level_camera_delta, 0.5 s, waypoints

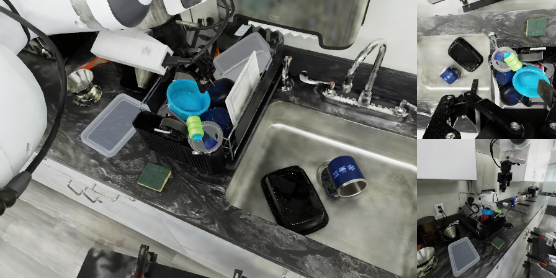R -119 501 453, 9 100 -3, -86 9 50, 88. Camera 1046, -12 83 54, 99 14 0

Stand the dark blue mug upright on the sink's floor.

R560546500509513510491
